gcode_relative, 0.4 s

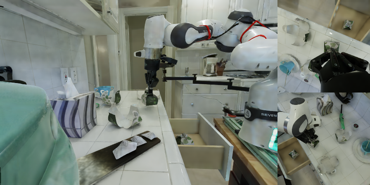R 445 -141 307, 7 -18 -98, -38 90 -19, 2. Camera 428 550 450, 11 -97 -21, -99 -11 -2

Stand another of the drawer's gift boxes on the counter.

G91 G1 X0.7 Y0.2 Z-11.2 A0.0 B0.2 C0.2 S0.0
